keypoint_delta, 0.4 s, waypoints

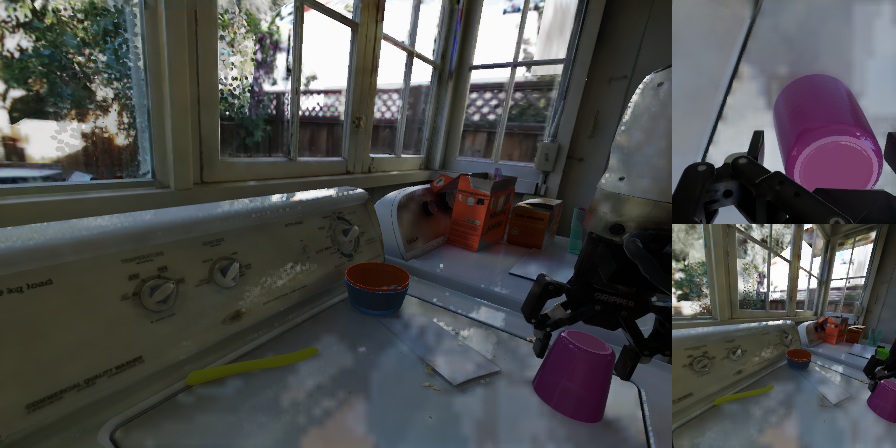R 319 254 345, -5 100 4, -96 -6 28, 85. Camera 306, 2 26 97, 100 -7 0

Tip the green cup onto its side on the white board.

R501500500497498500505501496
